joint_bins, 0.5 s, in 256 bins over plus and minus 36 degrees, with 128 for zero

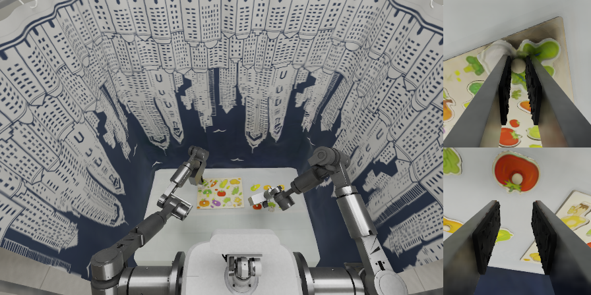R joints 12 98 -53 -98 -116 -35 104, 490 -157 79, 32 12 -94, -35 94 0, 26. L joints -141 -107 114 -44 -13 95 -101, 639 199 40, -3 -7 -100, 95 -31 0, 12. Camera -114 46 1277, 65 1 -76, 1 -100 -1

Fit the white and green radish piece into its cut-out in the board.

128 128 128 128 128 128 128 70 128 126 132 129 127 127 110 21
